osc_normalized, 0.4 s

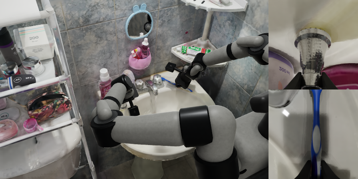R 533 -141 9, 40 8 -91, 56 -81 17, 11. L 530 172 50, 47 2 -88, -3 100 0, 20. Camera -175 434 891, 63 -29 -72, -42 -91 0

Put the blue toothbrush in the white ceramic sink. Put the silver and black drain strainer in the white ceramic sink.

[-0.218, 0.020, 0.246, 0.000, 0.000, 0.000, 1.00, -0.156, -0.148, 0.231, -0.003, 0.004, 0.002, 1.00]
